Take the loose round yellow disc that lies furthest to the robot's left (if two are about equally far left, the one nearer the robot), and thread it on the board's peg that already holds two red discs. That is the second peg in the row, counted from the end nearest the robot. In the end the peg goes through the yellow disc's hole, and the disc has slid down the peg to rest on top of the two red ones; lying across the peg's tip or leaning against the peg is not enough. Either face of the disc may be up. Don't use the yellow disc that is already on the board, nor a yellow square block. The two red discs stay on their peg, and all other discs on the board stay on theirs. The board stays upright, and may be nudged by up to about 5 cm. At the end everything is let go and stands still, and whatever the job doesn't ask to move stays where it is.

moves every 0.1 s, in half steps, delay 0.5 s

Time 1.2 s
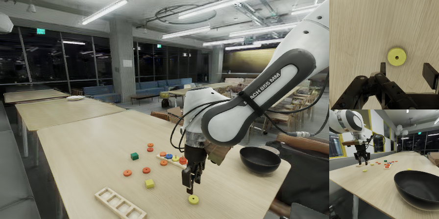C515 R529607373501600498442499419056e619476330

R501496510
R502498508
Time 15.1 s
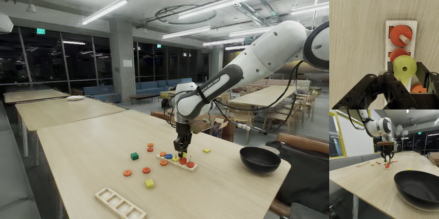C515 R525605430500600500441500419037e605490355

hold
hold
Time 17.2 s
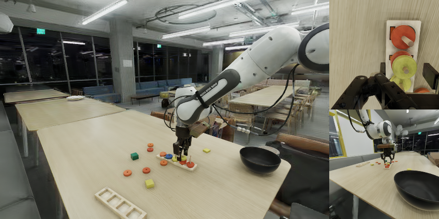C515 R525610431500600500441500419057e604491357

R509426489
R509456489
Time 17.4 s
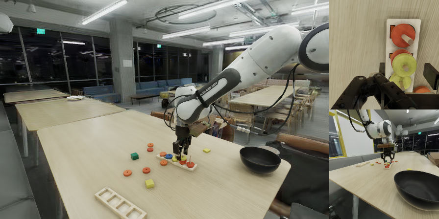C515 R524608431500600501441500419063e604491356

R507476489
R505488490
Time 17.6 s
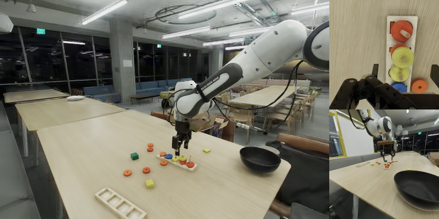C515 R524599432499600501441501419084e606489354

R505490490
R505490490
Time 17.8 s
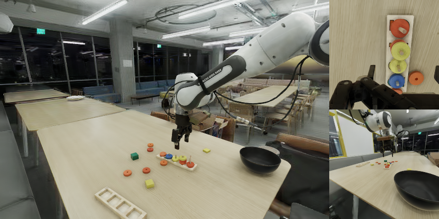C515 R524593432499600502441501419085e607487352

R505490490
R502488493
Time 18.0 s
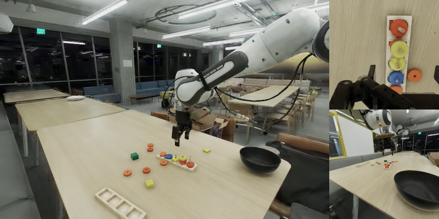C515 R524591432499600502441501419084e608487352

R501490496
R499492496
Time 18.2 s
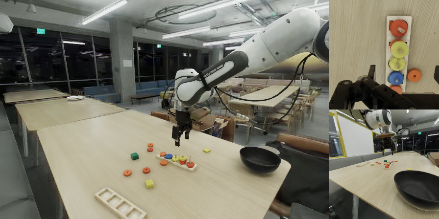C515 R524591432500600502441501419084e608486352

R499496496
R499498496
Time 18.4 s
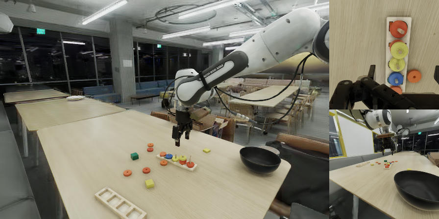C515 R525591431500600501441501419084e608486352

hold
hold
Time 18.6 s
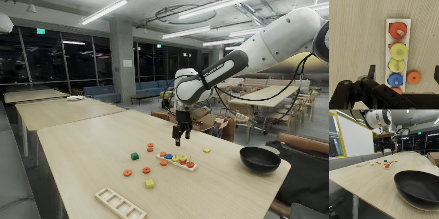C515 R525590431501600500441501419084e608486352

hold
hold
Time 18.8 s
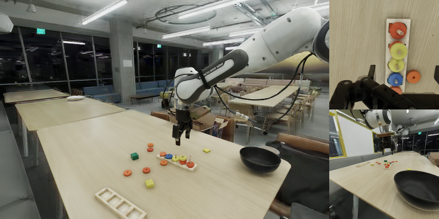C515 R525590431501600500441501419084e608486352

hold
hold
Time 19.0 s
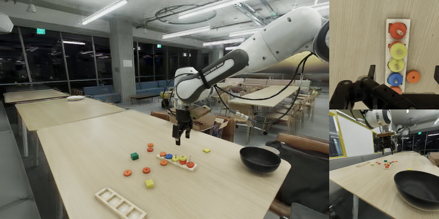C515 R525590431501600500441501419084e608486352

hold
hold
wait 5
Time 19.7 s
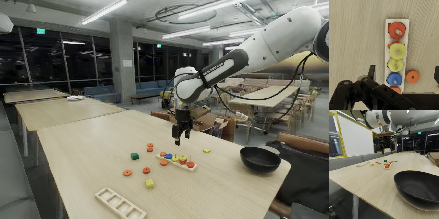C515 R525590431501600500441500419084e608486352

hold
hold
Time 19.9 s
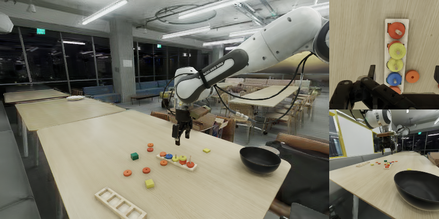C515 R525590430501600500441500419084e608486352

done
